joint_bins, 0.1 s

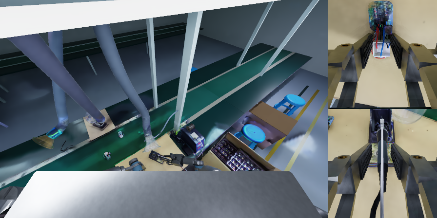R joints 124 -98 -95 11 97 33 -146, 380 -7 87, 30 65 -70, 91 -42 -1, 30. L joints -92 -97 145 -45 3 50 -110, 268 184 24, 1 -2 -100, 81 -59 1, 29. Torso joints 344. Base. Camera 52 0 1129, 66 0 -75, 0 -100 0

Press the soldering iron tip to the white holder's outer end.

128 128 128 130 131 128 122 56 128 128 128 128 128 128 128 70 128 128 128 128
